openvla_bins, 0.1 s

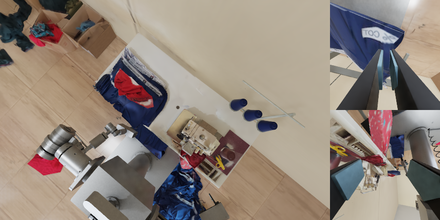R 256 569 1127, -34 -58 74, -89 46 -4, 70. L -282 165 1518, 22 0 98, -87 -45 19, 9. Camera 1308, 0 -11 -99

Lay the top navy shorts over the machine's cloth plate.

129 128 128 128 128 128 217 128 128 128 128 128 128 0
